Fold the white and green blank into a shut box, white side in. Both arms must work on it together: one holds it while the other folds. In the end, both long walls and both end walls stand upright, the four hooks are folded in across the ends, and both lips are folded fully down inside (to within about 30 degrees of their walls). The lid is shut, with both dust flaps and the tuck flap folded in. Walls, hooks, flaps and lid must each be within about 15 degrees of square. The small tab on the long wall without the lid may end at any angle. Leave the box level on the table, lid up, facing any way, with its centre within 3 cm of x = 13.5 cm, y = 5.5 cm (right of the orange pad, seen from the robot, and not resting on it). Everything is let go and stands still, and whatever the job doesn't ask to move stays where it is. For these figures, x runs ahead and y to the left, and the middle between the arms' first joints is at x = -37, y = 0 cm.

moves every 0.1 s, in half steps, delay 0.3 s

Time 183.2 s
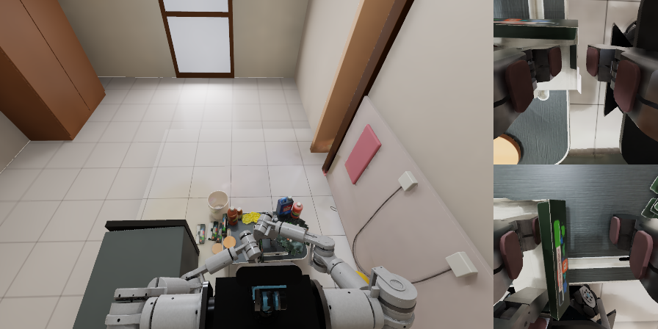C549 R542883392504600500600496499101e602756343 L529878361519598500502500400046e443781312

hold
hold
hold
hold
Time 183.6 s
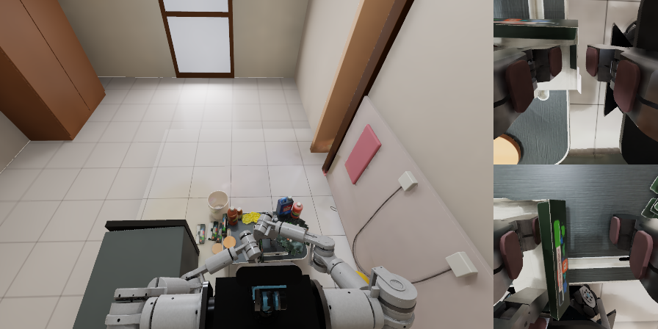C549 R542883392504600500600496499101e602756343 L529878361519598500502500400045e443781312

hold
hold
hold
hold
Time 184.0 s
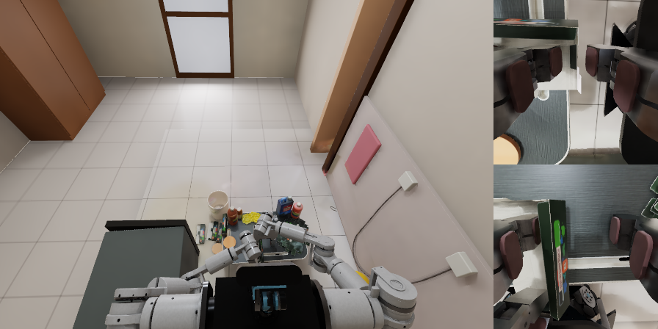C549 R542883392504600500600496499101e602756343 L529878361519598500502500400045e443781312

hold
hold
hold
hold
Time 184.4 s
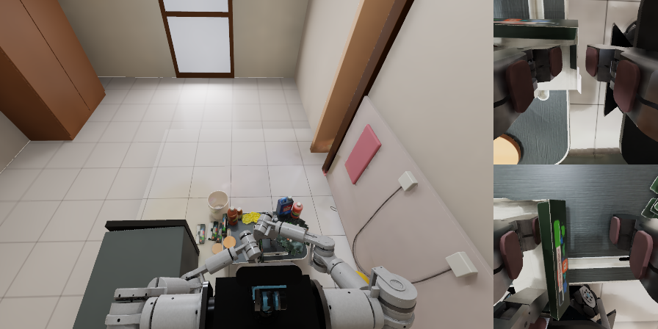C549 R542883392504600500600496499101e602756343 L529878361519598500502500400045e443781312

hold
hold
hold
hold
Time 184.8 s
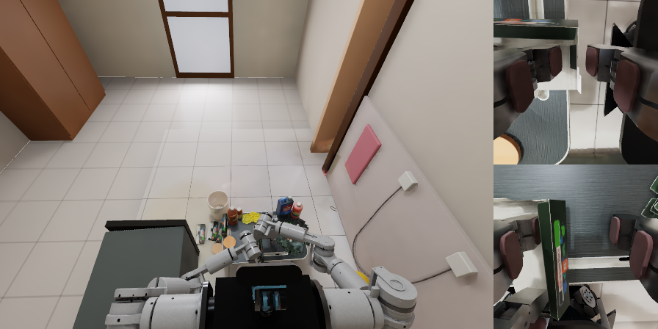C549 R542883392504600500600496499101e602756343 L529878361519598500502500400043e443781312

hold
hold
hold
hold
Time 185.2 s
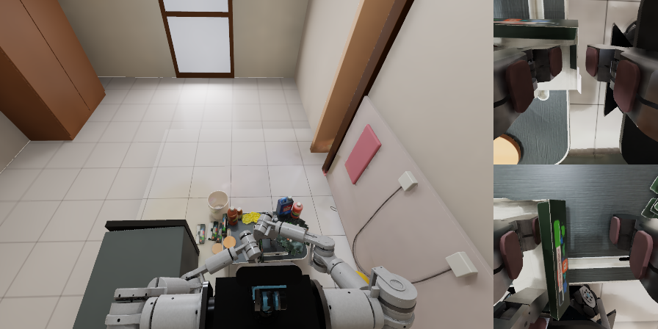C549 R542883392504600500600496499101e602756343 L529878361519598500502500400044e443781312

hold
hold
hold
hold
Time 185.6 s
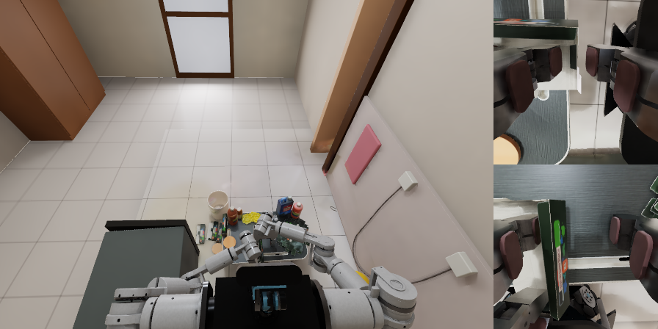C549 R542883392504600500600496499101e602756343 L529878361519598500502500400043e443781312

hold
hold
hold
hold
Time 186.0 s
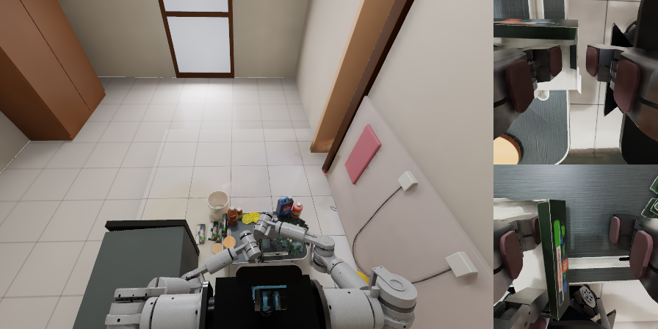C549 R542883392504600500600496499101e602756343 L529878361519598500502500400043e443781312

hold
hold
hold
L500502500500500500496
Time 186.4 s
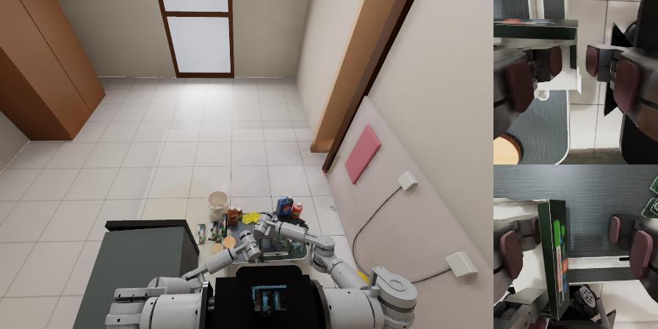C549 R542883392504600500600496499101e602756343 L529878361519598500502500400042e443781312

L501506498500500500495
L502508496
L500508496
L499506497
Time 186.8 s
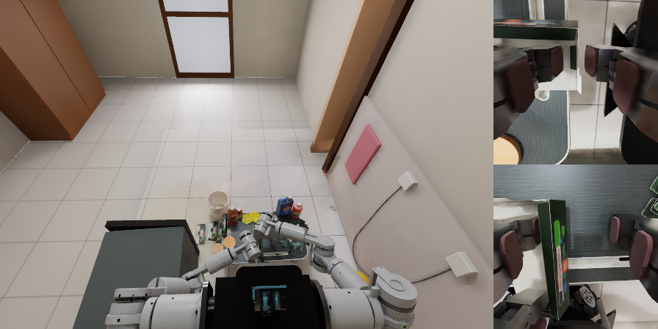C549 R542883392504600500600496499101e602756343 L529878361520598501502500400037e443781312

L501506498500500500493
L501506498500500500491
L500506500
L500504500500500500506
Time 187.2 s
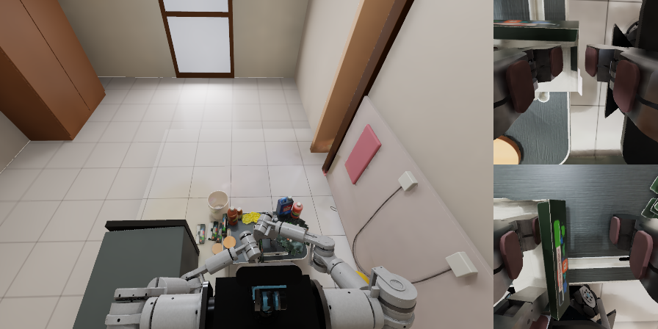C549 R542883392504600500600496499101e602756343 L529879361520598501502500400030e443781312

L501504498
L501504498
L501504498500500500495
L501506498
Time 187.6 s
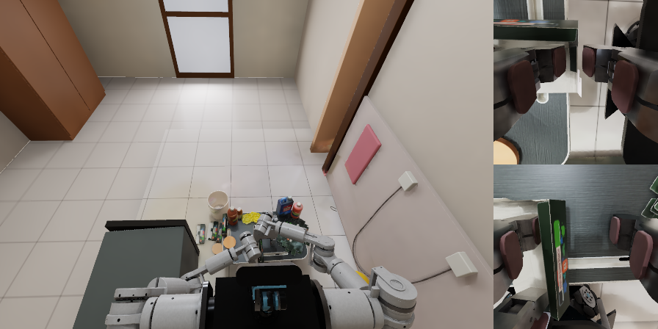C549 R542883392504600500600496499101e602756343 L529880361520598501502500400027e443781311

L501506498500500500505
hold
L500504500500500500494
L500506500500500500495
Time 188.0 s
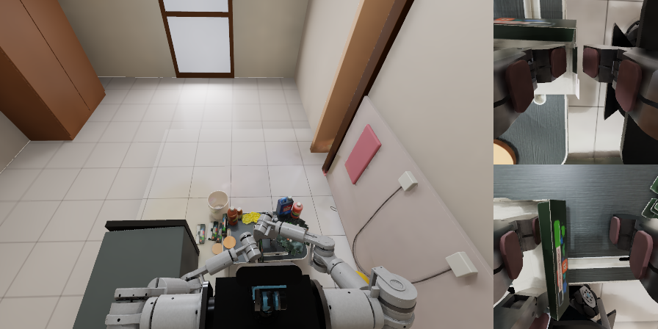C549 R542883392504600500600496499101e602756343 L530881361520598501502500400023e443781311

L500506500
hold
hold
hold
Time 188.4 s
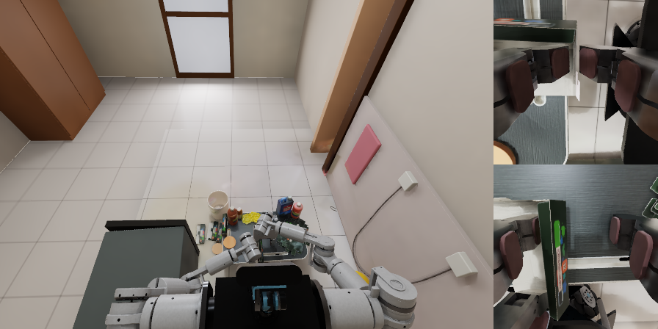C549 R542883392503600500600497499101e602756343 L530882361520598501502500400016e443781311

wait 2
L500500500500500500520
L500498500500500500520
L500498500500500500505
hold
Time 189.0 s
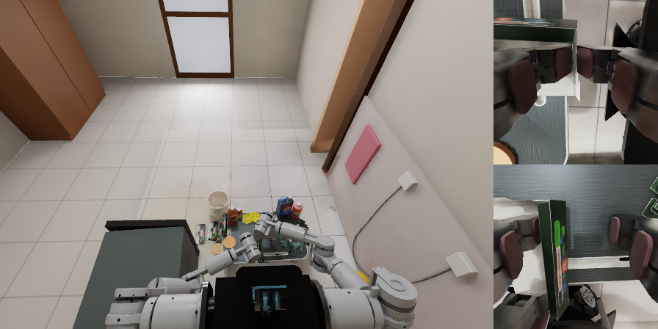C549 R542883392503600500600497499101e602756343 L530882361520598501502500400032e443781311

hold
hold
hold
hold
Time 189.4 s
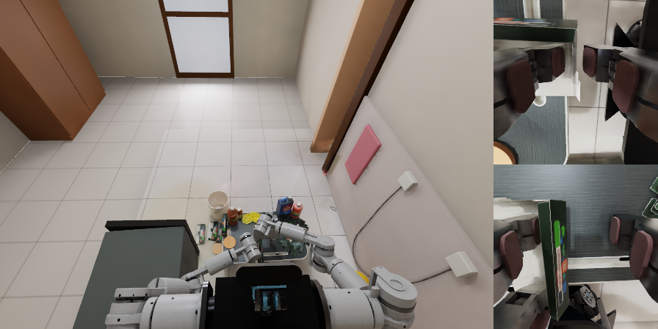C549 R542883392503600500600497499101e602756343 L530882361520598501502500400037e443781311

hold
hold
hold
hold
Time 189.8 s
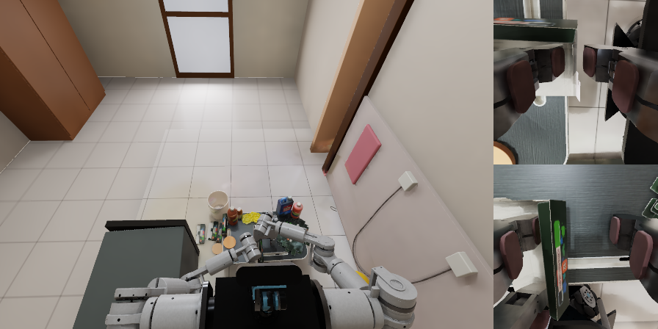C549 R542883392503600500600497499101e602756343 L530882361520598501502500400036e443781311

hold
hold
hold
hold
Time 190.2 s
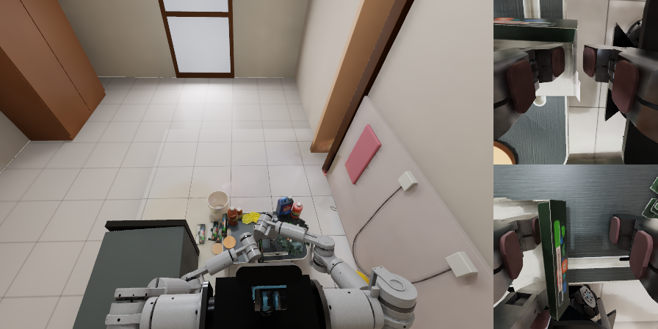C549 R542883392503600500600497499101e602756343 L530882361520598501502500400035e443781311

hold
hold
hold
hold
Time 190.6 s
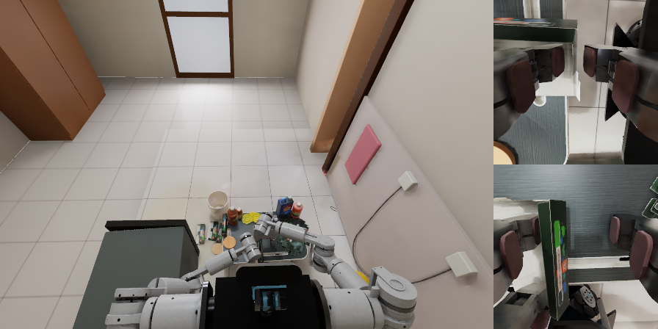C549 R542883392503600500600497499101e602756343 L530882361520598501502500400035e443781311

hold
hold
hold
hold
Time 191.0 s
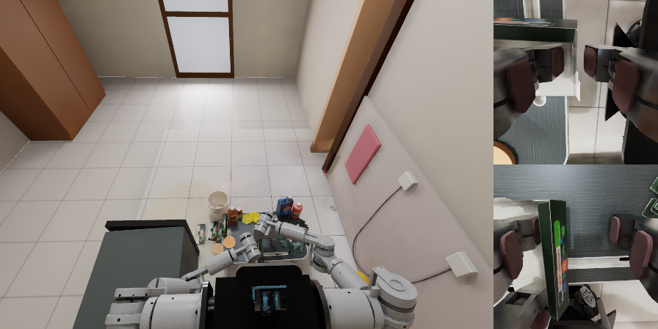C549 R542883392503600500600497499101e602756343 L530882361520598501502500400034e443781311

hold
hold
hold
hold
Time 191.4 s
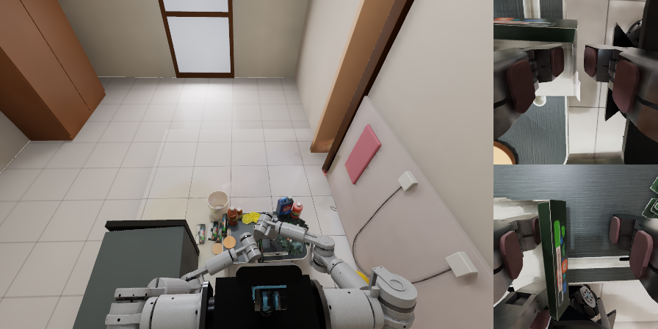C549 R542883392503600500600497499101e602756343 L530882361520598501502500400035e443781311

hold
hold
hold
hold
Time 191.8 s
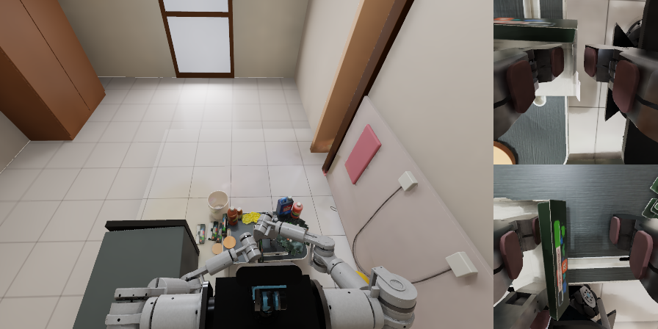C549 R542883392503600500600497499101e602756343 L530882361520598501502500400036e443781311

hold
hold
hold
hold
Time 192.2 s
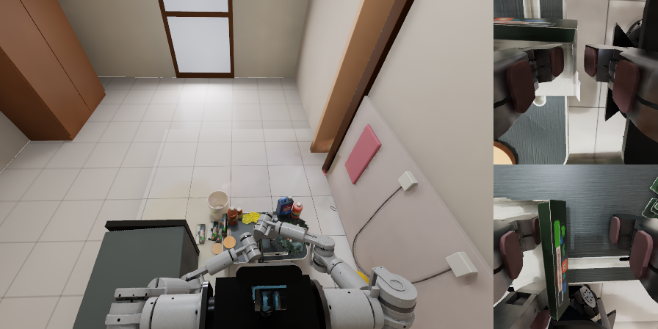C549 R542883392503600500600497499101e602756343 L530882361520598501502500400036e443781311

hold
hold
hold
hold
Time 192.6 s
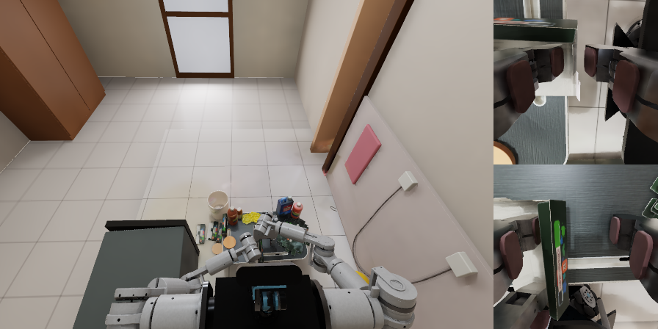C549 R542883392503600500600497499101e602756343 L530882361520598501502500400037e443781311

hold
hold
hold
hold
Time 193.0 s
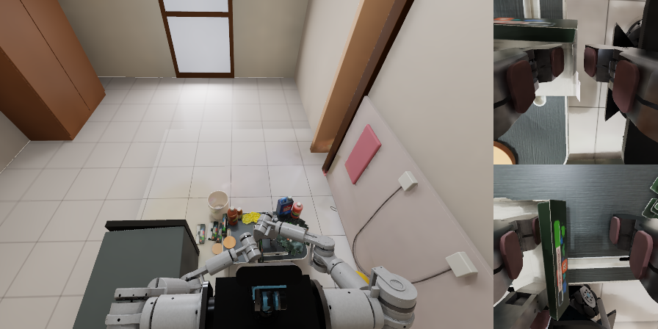C549 R542883392503600500600497499101e602756343 L530882361520598501502500400038e443781311

hold
hold
hold
hold
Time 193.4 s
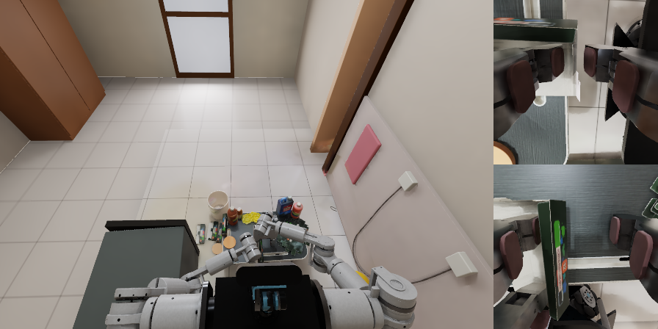C549 R542883392503600500600497499101e602756343 L530882361520598501502500400037e443781311

hold
hold
hold
hold
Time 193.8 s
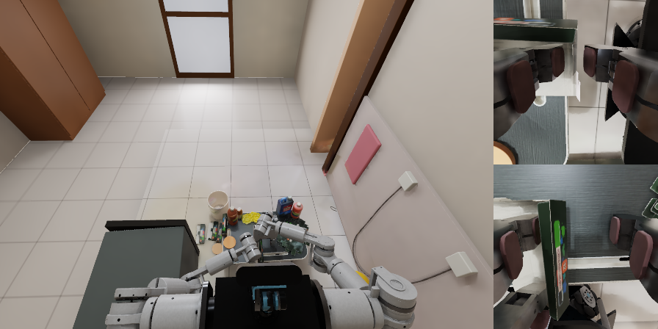C549 R542883392503600500600497499101e602756343 L530882361520598501502500400037e443781311

hold
hold
hold
hold
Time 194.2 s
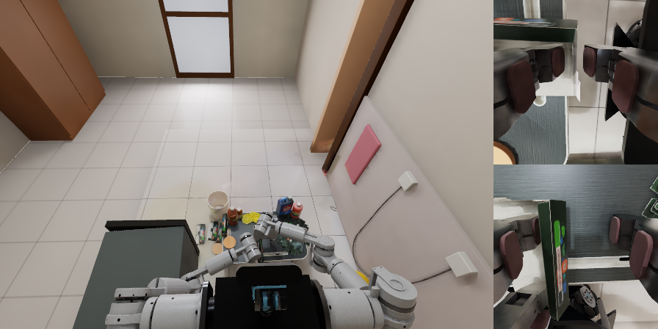C549 R542883392503600500600497499101e602756343 L530882361520598501502500400037e443781311

hold
hold
hold
hold
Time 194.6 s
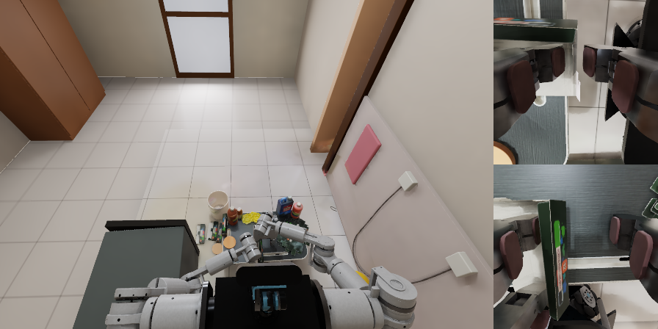C549 R542883392503600500600497499101e602756343 L530882361520598501502500400035e443781311

hold
hold
hold
hold
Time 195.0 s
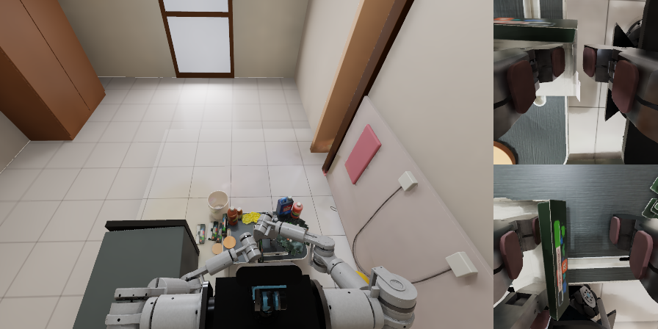C549 R542883392503600500600497499101e602756343 L530882361520598501502500400035e443781311

hold
hold
hold
hold
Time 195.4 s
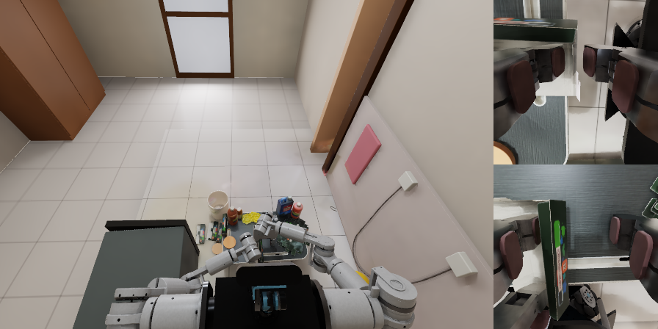C549 R542883392503600500600497499101e602756343 L530882361520598501502500400035e443781311

hold
hold
hold
hold
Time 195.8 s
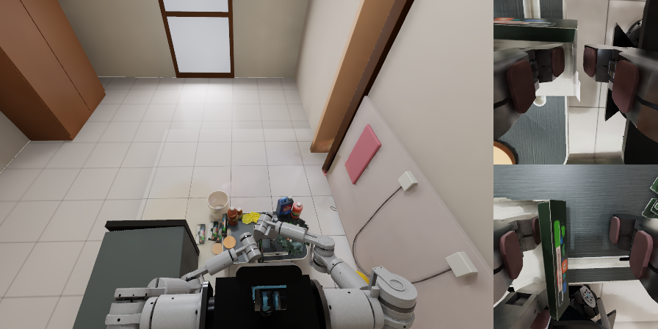C549 R542883392503600500600497499101e602756343 L530882361520598501502500400034e443781311

hold
hold
hold
hold
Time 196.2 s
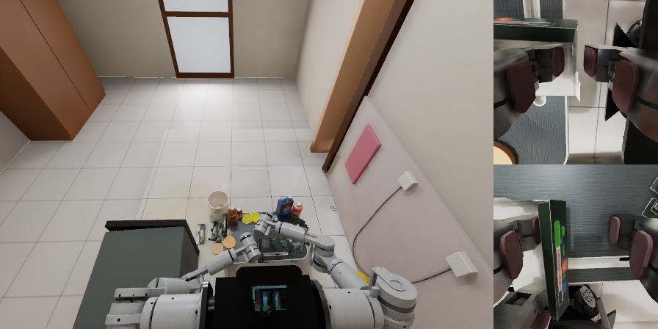C549 R542883392503600500600497499101e602756343 L530882361520598501502500400034e443781311

hold
hold
hold
hold
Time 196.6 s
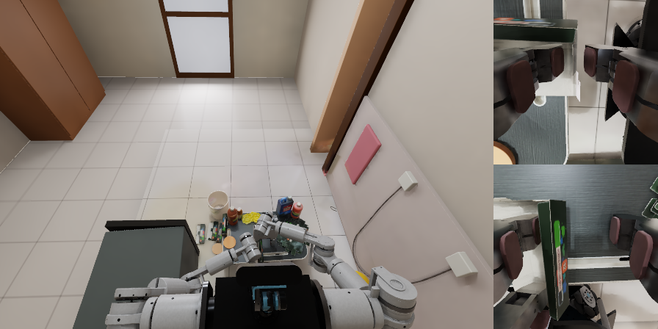C549 R542883392503600500600497499101e602756343 L530882361520598501502500400034e443781311

hold
hold
hold
hold
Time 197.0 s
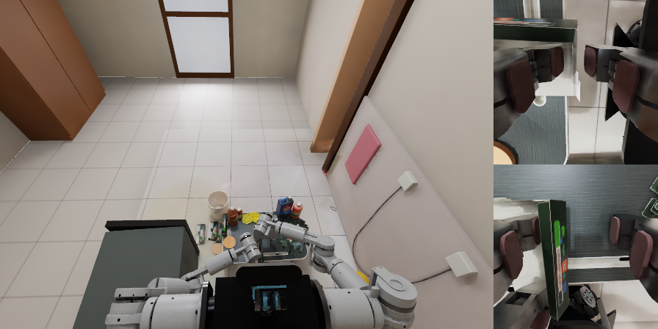C549 R542883392503600500600497499101e602756343 L530882361520598501502500400037e443781311

hold
hold
hold
hold
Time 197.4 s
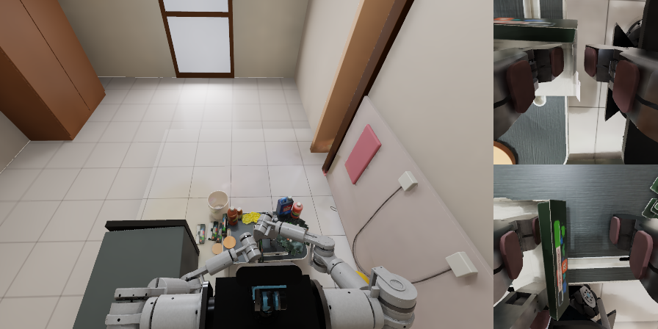C549 R542883392503600500600497499101e602756343 L530882361520598501502500400037e443781311

hold
hold
hold
hold
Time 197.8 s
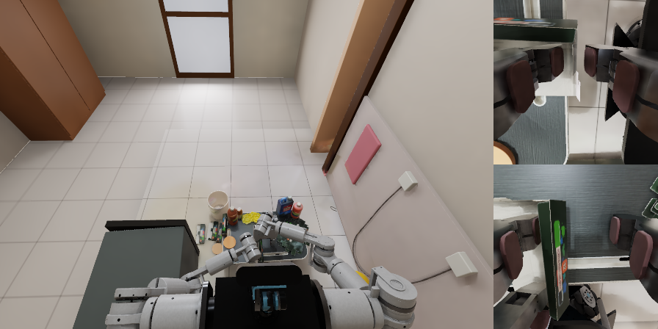C549 R542883392503600500600497499101e602756343 L530882361520598501502500400037e443781311

hold
hold
hold
hold
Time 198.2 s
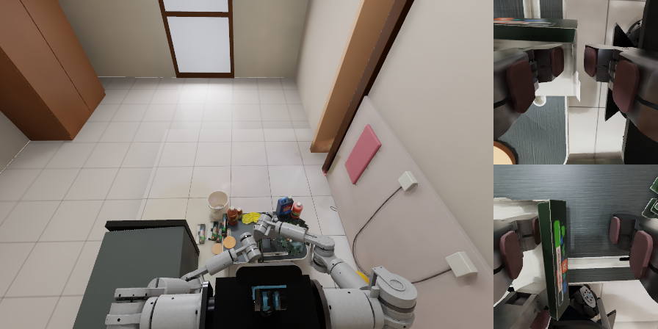C549 R542883392503600500600497499101e602756343 L530882361520598501502500400038e443781311

hold
hold
hold
hold
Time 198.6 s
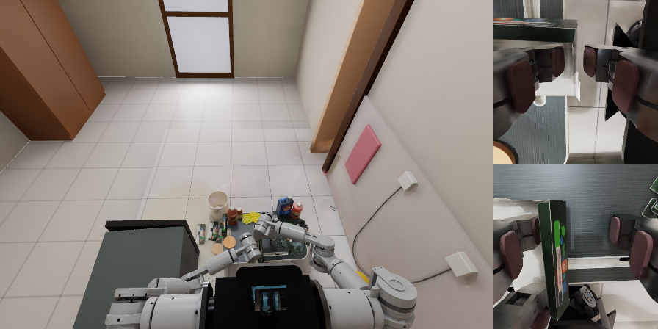C549 R542883392503600500600497499101e602756343 L530882361520598501502500400038e443781311

hold
hold
hold
hold
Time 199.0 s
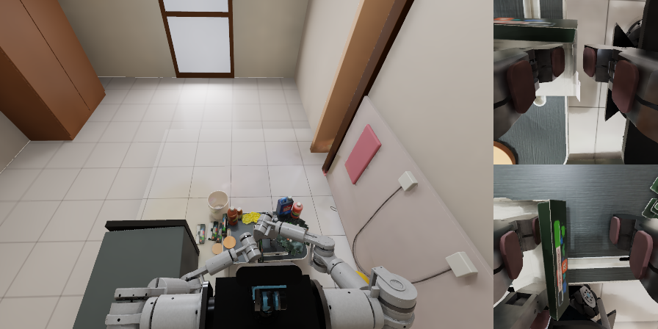C549 R542883392503600500600497499101e602756343 L530882361520598501502500400036e443781311

hold
hold
hold
hold
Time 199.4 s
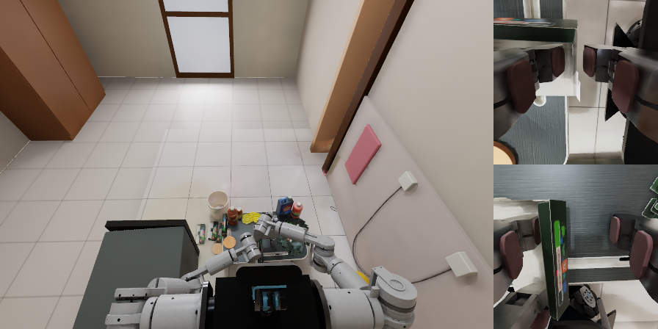C549 R542883392503600500600497499101e602756343 L530882361520598501502500400037e443781311

hold
hold
hold
hold
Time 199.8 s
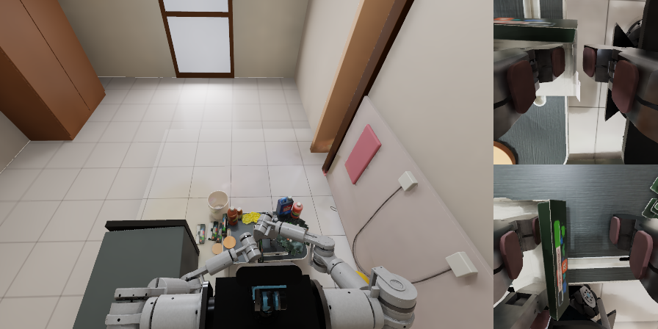C549 R542883392503600500600497499101e602756343 L530882361520598501502500400036e443781311

hold
hold
hold
hold
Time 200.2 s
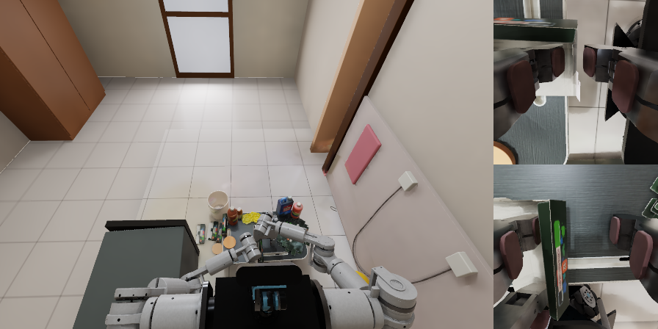C549 R542883392503600500600497499101e602756343 L530882361520598501502500400034e443781311

hold
hold
hold
hold
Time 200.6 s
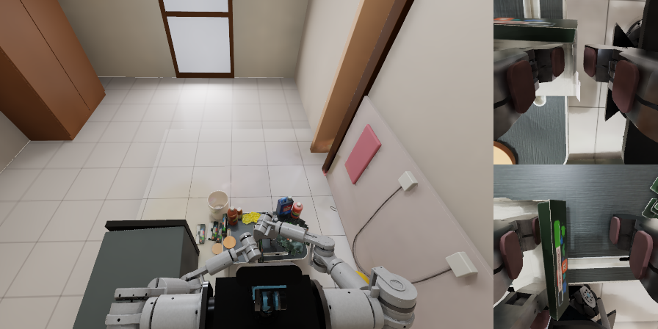C549 R542883392503600500600497499101e602756343 L530882361520598501502500400034e443781311

hold
hold
hold
hold
